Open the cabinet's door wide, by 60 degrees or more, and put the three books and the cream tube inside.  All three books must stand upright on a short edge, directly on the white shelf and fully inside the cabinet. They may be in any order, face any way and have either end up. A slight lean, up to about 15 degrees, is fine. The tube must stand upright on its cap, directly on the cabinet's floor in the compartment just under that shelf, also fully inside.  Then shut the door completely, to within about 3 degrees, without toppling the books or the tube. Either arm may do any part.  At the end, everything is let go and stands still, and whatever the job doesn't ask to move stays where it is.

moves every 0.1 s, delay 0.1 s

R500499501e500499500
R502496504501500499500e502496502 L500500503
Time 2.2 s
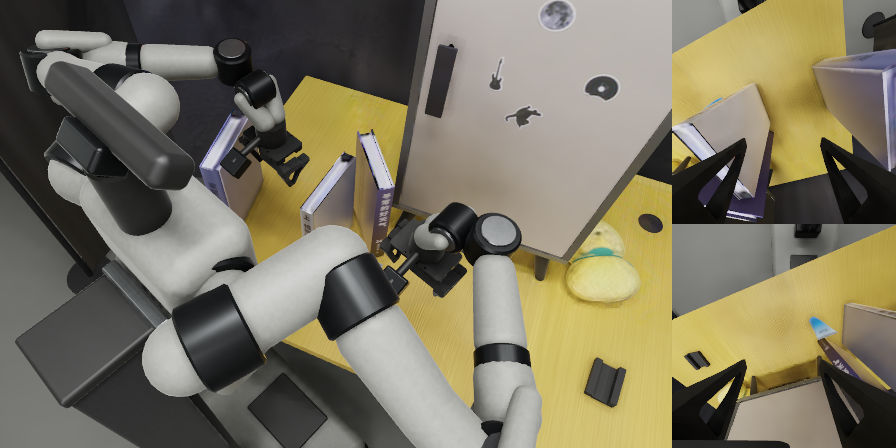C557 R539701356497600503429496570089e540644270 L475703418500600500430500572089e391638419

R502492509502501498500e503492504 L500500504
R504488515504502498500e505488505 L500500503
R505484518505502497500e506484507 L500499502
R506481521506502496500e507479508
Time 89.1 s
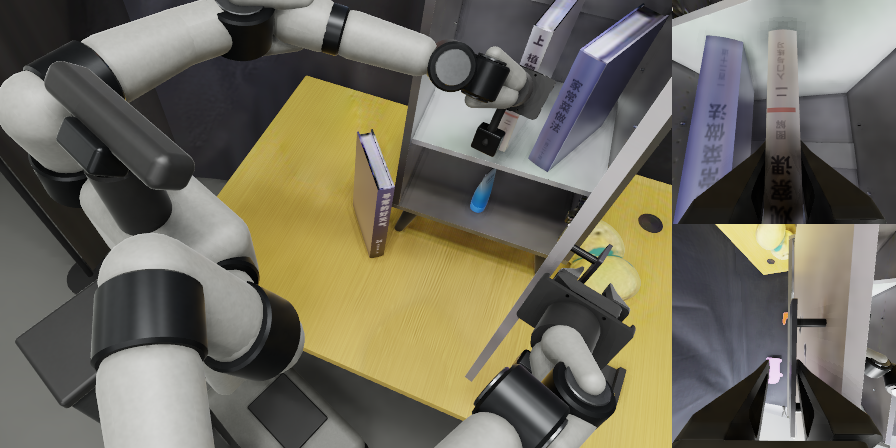C557 R580637320561535571424500565032e483603239 L585651419548560564420501560030e473601397

L500507499
L500508500
L500509500502502502490
L500509499502502501490
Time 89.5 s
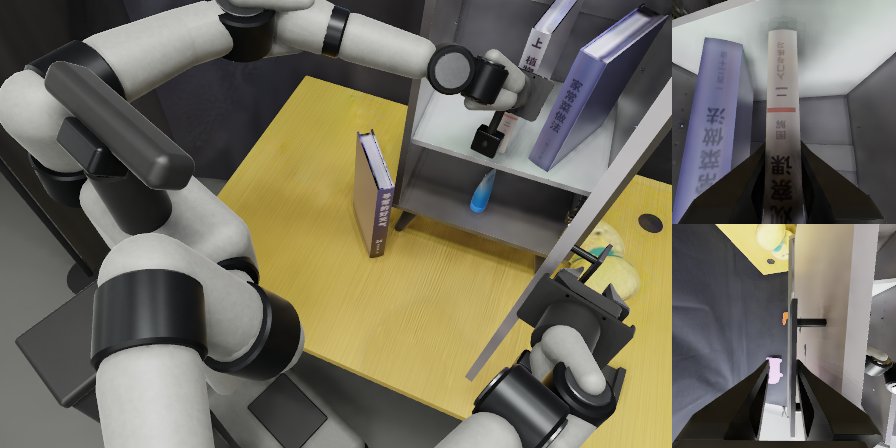C557 R580637320561535571424500565032e483603239 L585653419548560563420501560030e473602397

L500508499502502501490
L499508500502502501490
L499508500502502502490
L499507501503502501490
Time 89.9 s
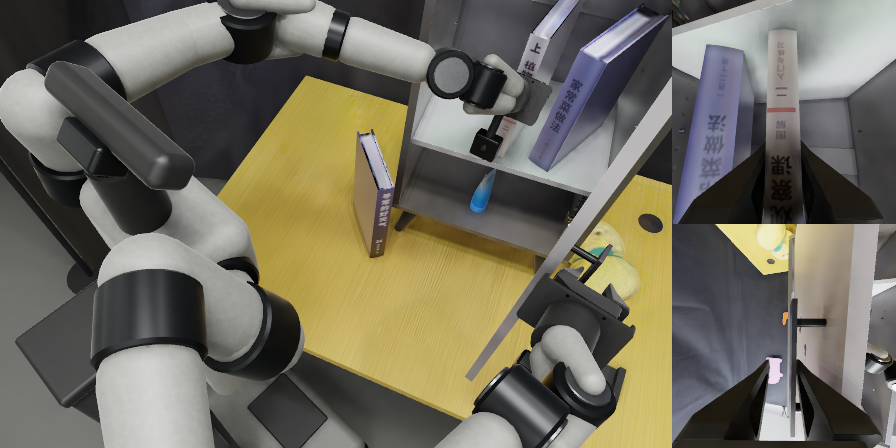C557 R580637320561535571424500565032e483603239 L585654419548560563420502560030e473603397

L499506500502502501490
L499505500
L500505499
L500505498502502502490
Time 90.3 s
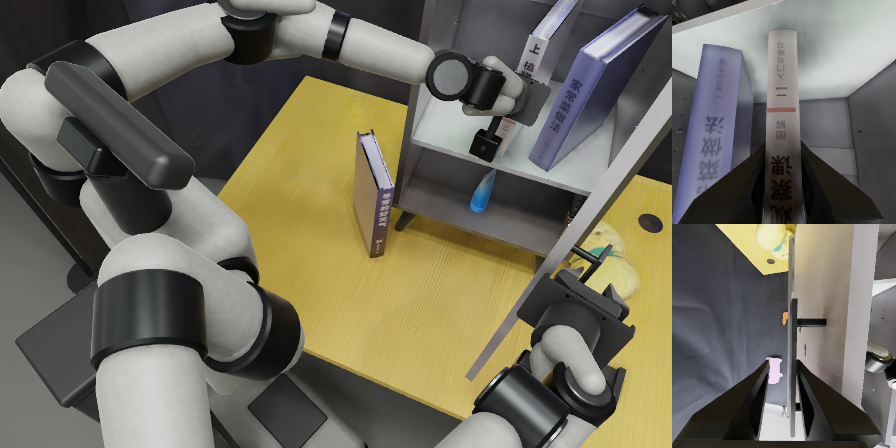C557 R580637320561535571424500565032e483603239 L585654419549560564420501560030e473603398

L500505499
L499505499
L499504499
L499503500
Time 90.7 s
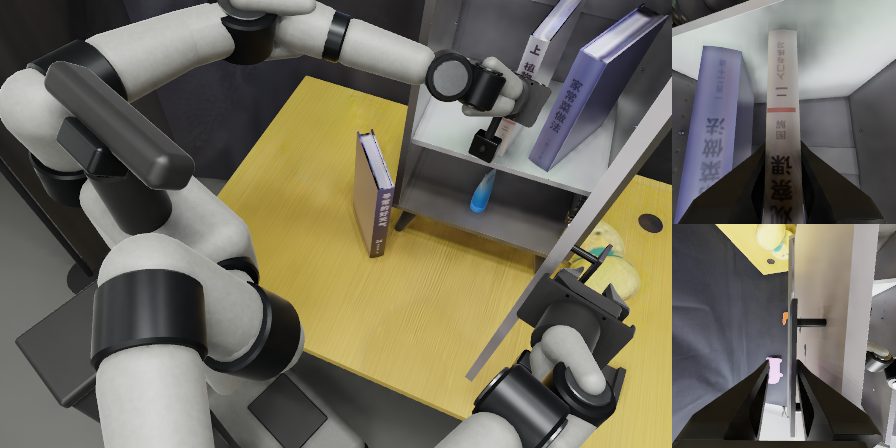C557 R580637320561535571424500565032e483603239 L586655419549559564421500561030e473603397

L499503500
L499503500
L499503500
L499502500
L499502500
L499502500
hold
L499502500
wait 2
L500501501499500500517
L500501501500500500517
L500501500500500500515
hold
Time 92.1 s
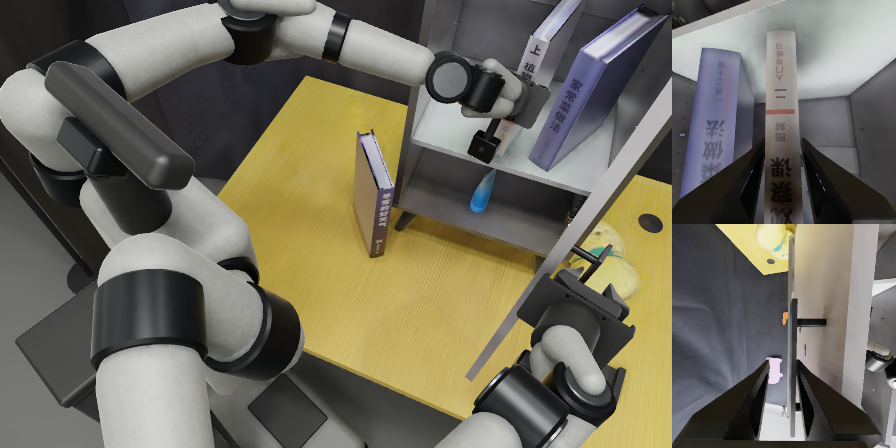C557 R580637320561535571424500565032e483603239 L585655419549559564421499561045e473603397

hold
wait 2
L497499495
L493498490
L491498487
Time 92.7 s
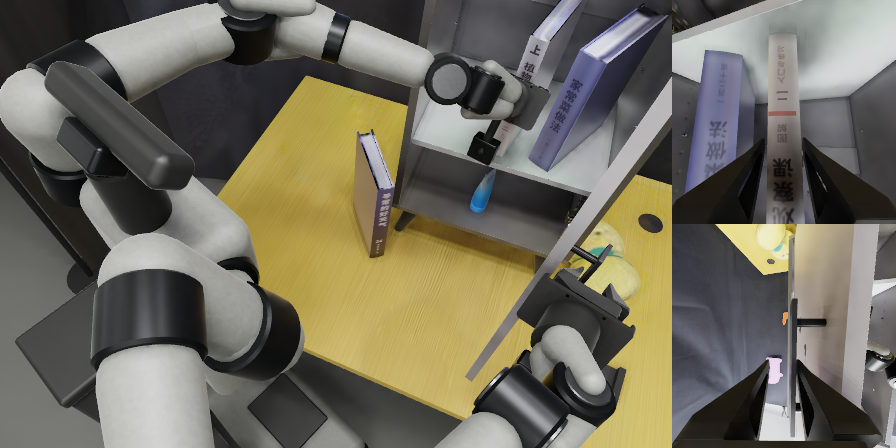C557 R580637320561535571424500565032e483603239 L585655416550559563422500562045e473603398

L489497492
L490497494
L490497493
L490497492
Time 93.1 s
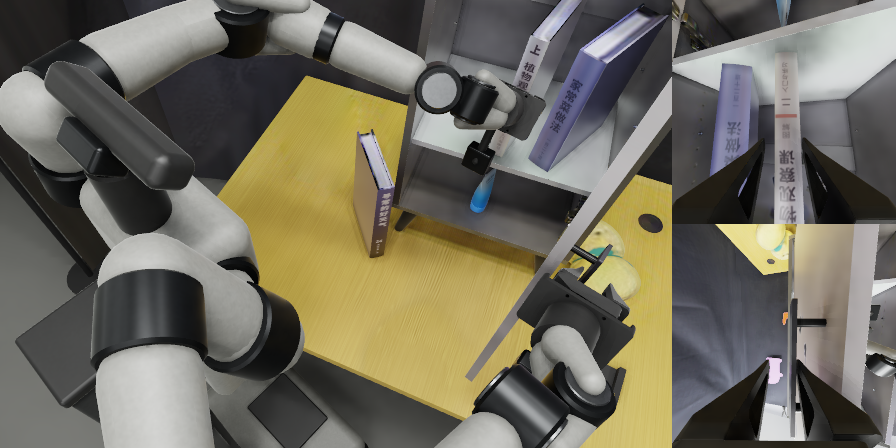C557 R580637320561535571424500565032e483603239 L582655412550559563422500562045e471601399

L490498493501498500500
L491498494
L492499494
L492498495501500499500
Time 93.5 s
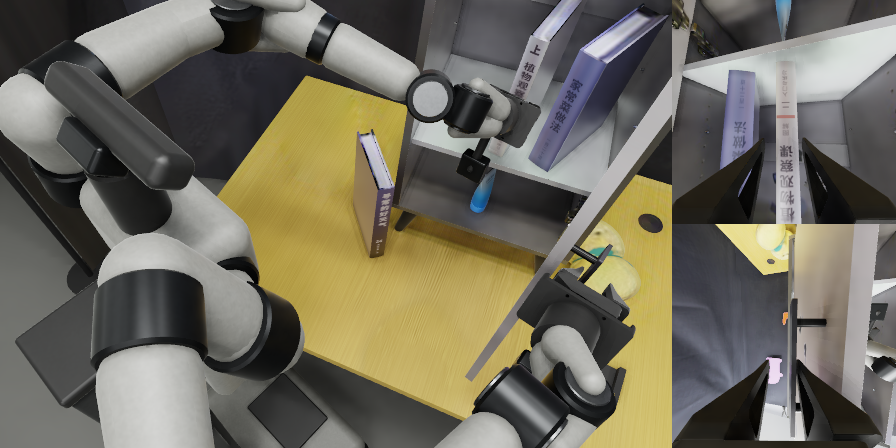C557 R580637320561535571424500565032e483603239 L579655408549559564421500561045e469600400

L492498497
L493499498
L494498499
L494500499503498499500
